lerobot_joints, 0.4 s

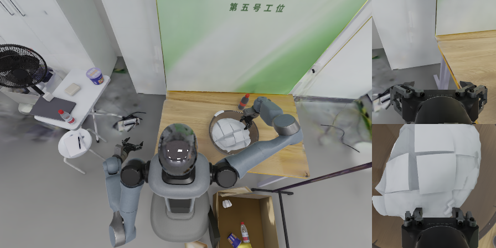R joints -116 -35 47 77 30 21 -54, 452 -465 113, -3 12 -99, 95 30 1, 63. L joints 108 -80 -73 -135 -15 34 44, 305 328 143, 79 -23 -57, -26 -96 2, 103. Camera -176 -24 1310, 47 0 -88, 3 -100 2
{"right_j1.pos": -115.7, "right_j2.pos": -35.3, "right_j3.pos": 47.0, "right_j4.pos": 77.0, "right_j5.pos": 29.7, "right_j6.pos": 20.7, "right_j7.pos": -53.7, "right_grip.pos": 62, "left_j1.pos": 108.3, "left_j2.pos": -80.2, "left_j3.pos": -72.6, "left_j4.pos": -134.8, "left_j5.pos": -14.9, "left_j6.pos": 33.7, "left_j7.pos": 43.8, "left_grip.pos": 100}

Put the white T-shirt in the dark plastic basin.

{"right_j1.pos": -120.4, "right_j2.pos": -34.6, "right_j3.pos": 49.5, "right_j4.pos": 75.6, "right_j5.pos": 28.0, "right_j6.pos": 20.7, "right_j7.pos": -52.0, "right_grip.pos": 91, "left_j1.pos": 108.3, "left_j2.pos": -80.2, "left_j3.pos": -72.6, "left_j4.pos": -134.8, "left_j5.pos": -14.9, "left_j6.pos": 33.7, "left_j7.pos": 43.8, "left_grip.pos": 100}
